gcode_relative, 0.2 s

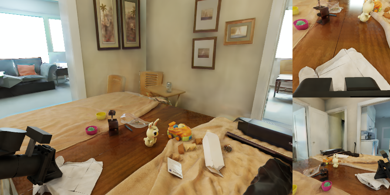R 208 69 32, 85 24 -47, 28 -96 0, 0. Camera 126 -466 437, 63 72 -29, 76 -65 0

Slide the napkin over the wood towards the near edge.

G4 P0
